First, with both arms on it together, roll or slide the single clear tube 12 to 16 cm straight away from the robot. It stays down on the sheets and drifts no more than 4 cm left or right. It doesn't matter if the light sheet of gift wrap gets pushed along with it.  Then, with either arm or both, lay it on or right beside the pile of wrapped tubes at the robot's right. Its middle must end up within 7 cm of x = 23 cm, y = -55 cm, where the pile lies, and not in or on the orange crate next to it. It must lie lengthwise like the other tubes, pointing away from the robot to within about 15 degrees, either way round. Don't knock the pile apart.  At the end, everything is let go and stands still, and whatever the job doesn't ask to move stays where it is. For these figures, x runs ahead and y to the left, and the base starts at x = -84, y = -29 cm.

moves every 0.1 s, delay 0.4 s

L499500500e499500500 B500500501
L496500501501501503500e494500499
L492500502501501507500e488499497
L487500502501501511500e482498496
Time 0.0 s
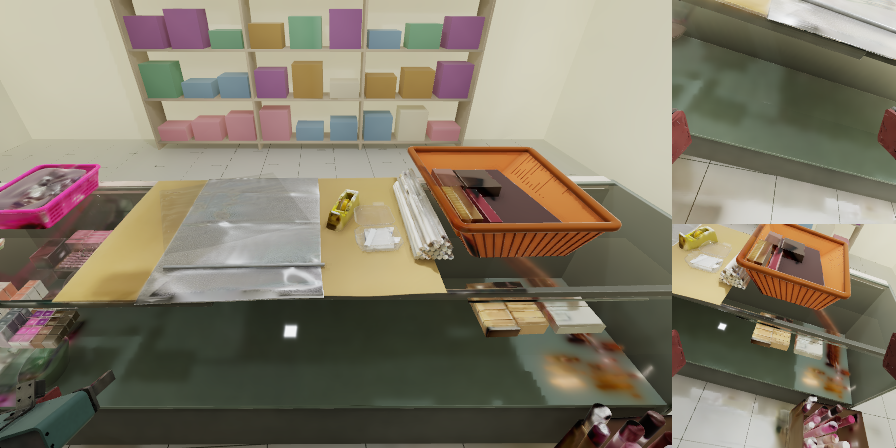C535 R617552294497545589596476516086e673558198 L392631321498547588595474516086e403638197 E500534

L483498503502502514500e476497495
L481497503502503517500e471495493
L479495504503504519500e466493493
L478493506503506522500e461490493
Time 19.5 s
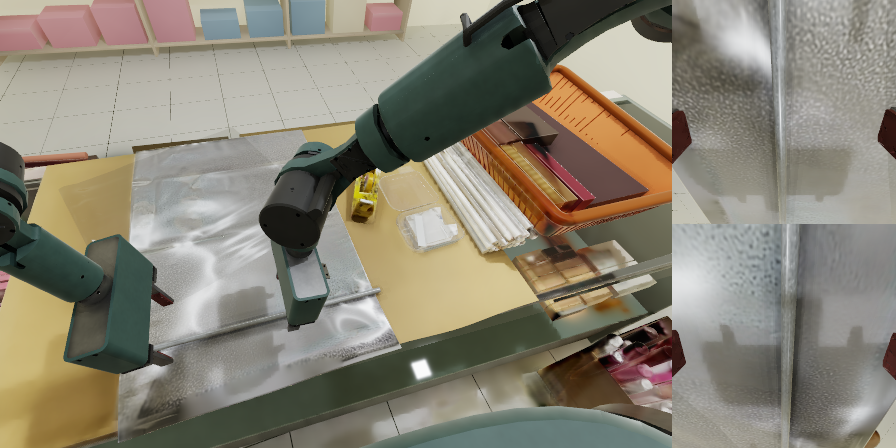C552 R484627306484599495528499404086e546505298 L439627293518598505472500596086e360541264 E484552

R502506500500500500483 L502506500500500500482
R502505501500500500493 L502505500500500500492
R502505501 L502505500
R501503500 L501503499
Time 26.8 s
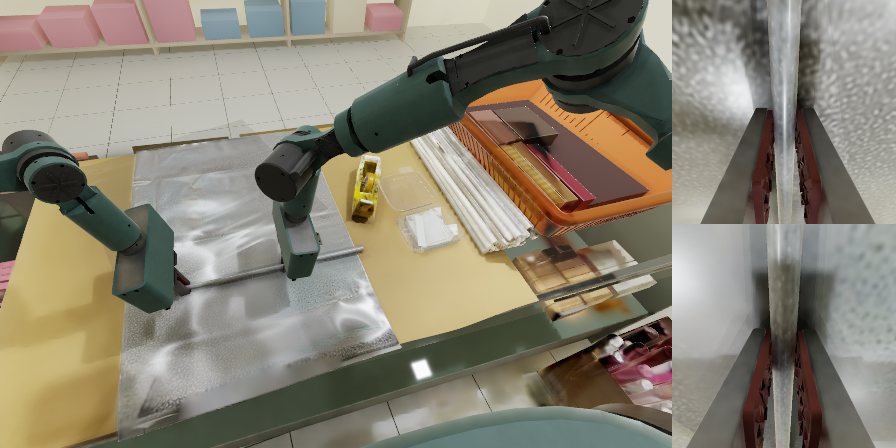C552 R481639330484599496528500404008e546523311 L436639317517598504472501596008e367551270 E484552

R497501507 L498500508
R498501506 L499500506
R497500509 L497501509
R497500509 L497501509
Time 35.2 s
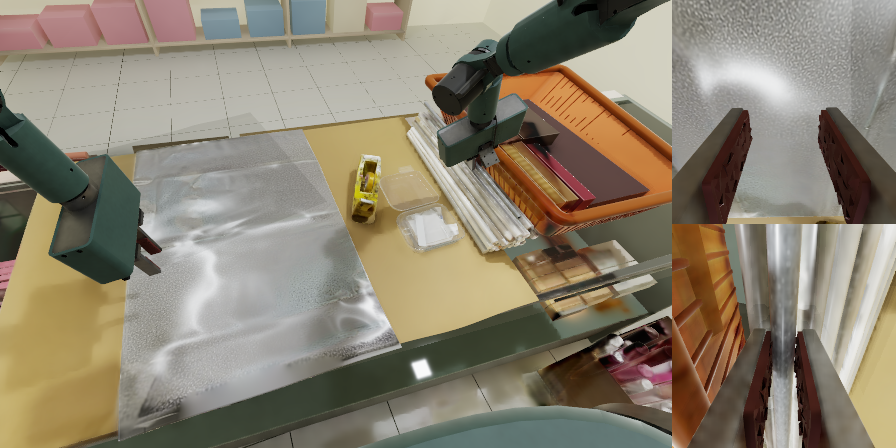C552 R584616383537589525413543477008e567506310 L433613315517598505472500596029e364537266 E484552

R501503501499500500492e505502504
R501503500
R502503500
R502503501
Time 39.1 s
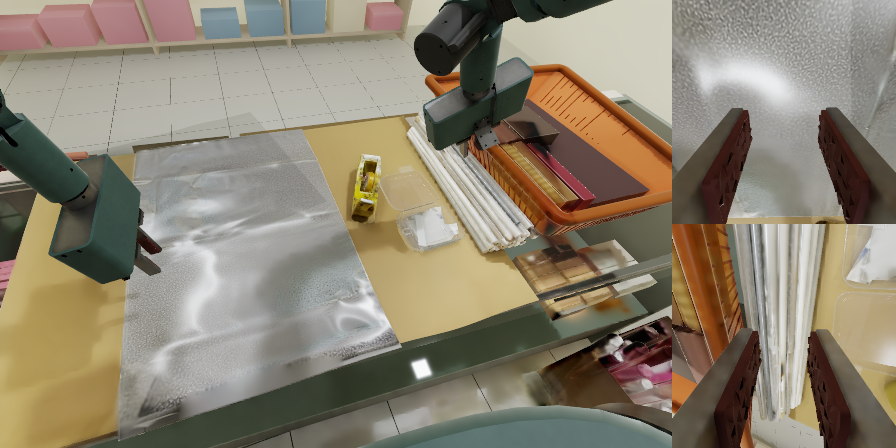C552 R568594368537590524413543476019e563491293 L433613315517598505472500596029e364537266 E484552

hold
hold
hold
hold
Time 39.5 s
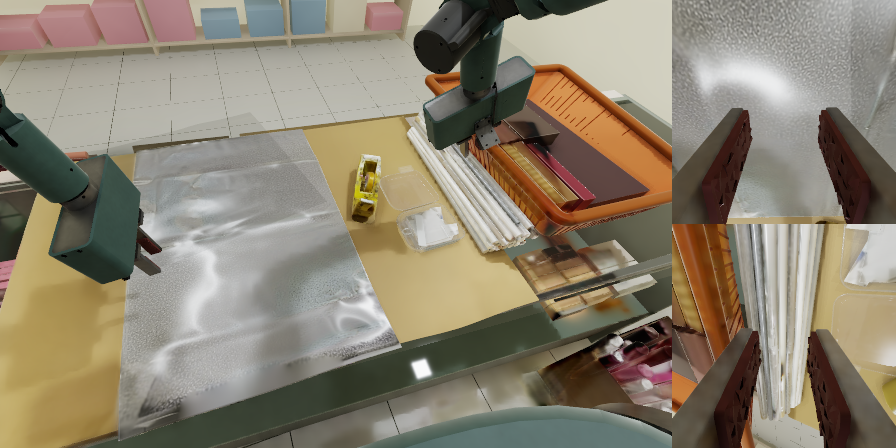C552 R568594367537590524413543476019e563491292 L433613315517598505472500596029e364537266 E484552

hold
hold
hold
hold
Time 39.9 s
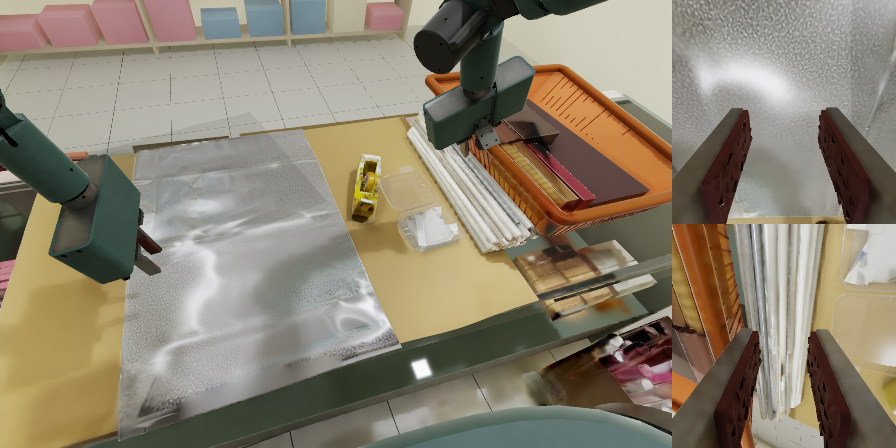C552 R568594367537590524413543476019e563491292 L433613315517598505472500596029e364537266 E484552

hold
hold
hold
hold
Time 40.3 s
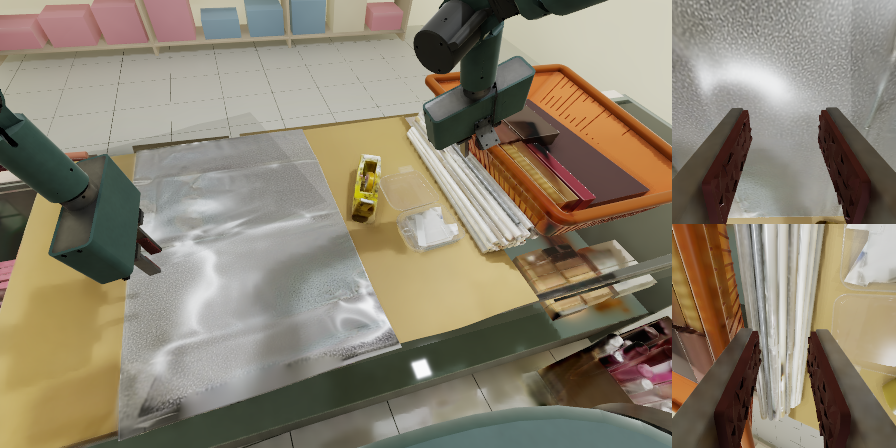C552 R568594367537590524413543476019e563491292 L433613315517598505472500596029e364537266 E484552

done
